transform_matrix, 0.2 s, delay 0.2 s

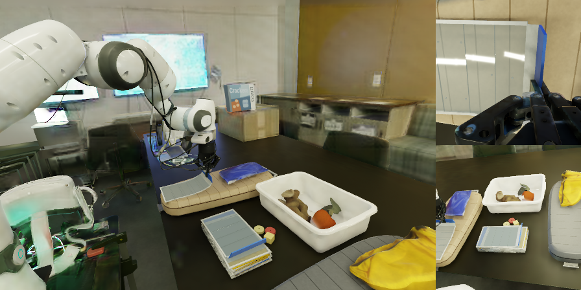R 577 430 122, -6 1 -100, 100 2 -6, 4. Camera 299 -452 546, 34 89 -29, 92 -38 -7
matrix: -0.015 0.998 -0.059 0.577 1.000 0.016 0.012 0.430 0.013 -0.059 -0.998 0.122; gripper: 0.004

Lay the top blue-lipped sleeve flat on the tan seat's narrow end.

matrix: -0.032 0.999 -0.005 0.599 0.999 0.032 -0.007 0.434 -0.007 -0.005 -1.000 0.104; gripper: 0.000
